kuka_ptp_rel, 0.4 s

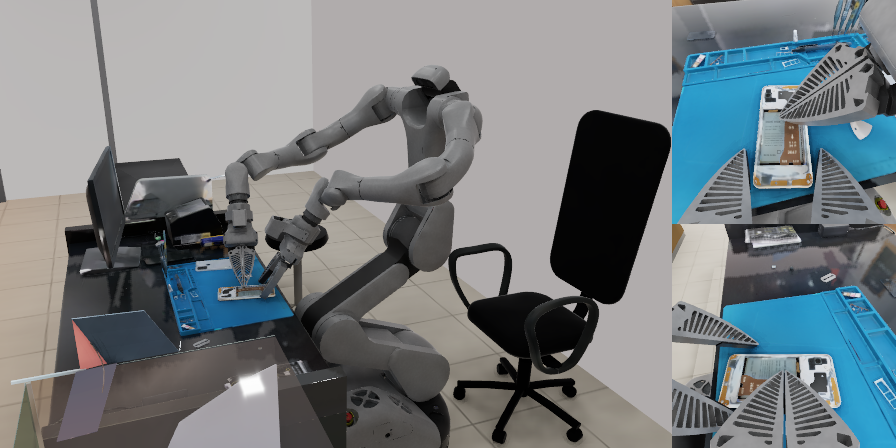R joints -30 -19 -54 -64 8 -39 58, 389 43 30, 17 58 -80, 96 -28 0, 0. L joints 20 49 86 -110 -111 29 54, 337 70 18, 55 -16 -82, -29 -96 -1, 91. Base. Camera 860 1610 802, -42 -84 -34, -90 44 0

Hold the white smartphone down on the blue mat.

R: PTP_REL {A1 -0.09, A2 0.09, A3 0.00, A4 0.31, A5 0.00, A6 -0.15, A7 -0.14}
L: PTP_REL {A1 -0.03, A2 0.01, A3 0.17, A4 0.00, A5 0.00, A6 0.00, A7 -0.10}
L: GRIP(91.3)
